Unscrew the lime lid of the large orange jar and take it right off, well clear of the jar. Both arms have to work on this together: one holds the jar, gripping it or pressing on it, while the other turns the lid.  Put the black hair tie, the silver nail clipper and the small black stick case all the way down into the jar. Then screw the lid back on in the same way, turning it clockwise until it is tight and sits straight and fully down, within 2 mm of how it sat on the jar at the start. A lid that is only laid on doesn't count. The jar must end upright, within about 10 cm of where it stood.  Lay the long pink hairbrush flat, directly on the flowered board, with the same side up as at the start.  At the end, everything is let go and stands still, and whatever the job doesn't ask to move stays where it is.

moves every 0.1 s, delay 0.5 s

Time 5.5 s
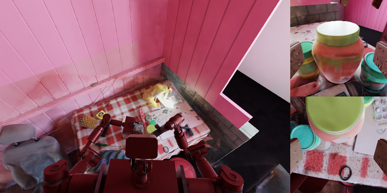C552 R522766369481594528582500557074e576752324 L496775382597522490489501401074e397756325

R500506502497500498500 L506501500500500497500
R501511504495500497500 L512501500500500495500
R501512505495499496500 L515501499499500495500
R500510504496500497500 L512501499499500496500
R500509504497500498500e490500496 L510500499
R500509503497500498500e489501494 L510501500500500498500
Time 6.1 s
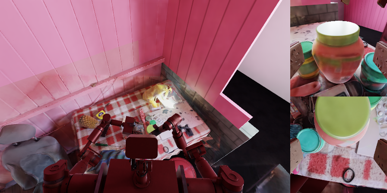C552 R522767370482595526583500556074e574751324 L497775382597520490489502401074e398756325

R499509502497500498500 L511501500500500497500
R500508503498500498500 L510500499
R500505502 L506500499500500498500
R500505501 L505501500
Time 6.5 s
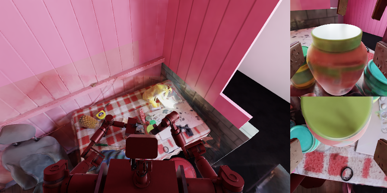C552 R522771372486597521582499557074e573750325 L502776381598515489489501401074e403756324

R499506501 L506501500
R499507501e494504493 L506500500
R500506500e493504493 L506500500
R499504499 L504500500e497497503
